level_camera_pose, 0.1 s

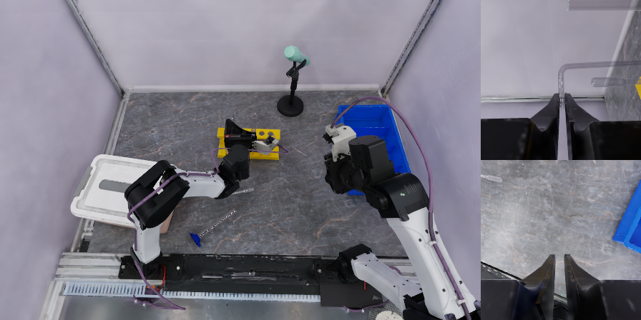R 212 702 349, -28 71 64, 92 0 40, 11. L -60 767 582, 3 0 100, 0 100 0, 5. Camera 967, -3 87 50, 100 4 0
R553676337472571564592500540011 L485692395503500600500600500005

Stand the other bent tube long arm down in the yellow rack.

L485692396503501600500600499000
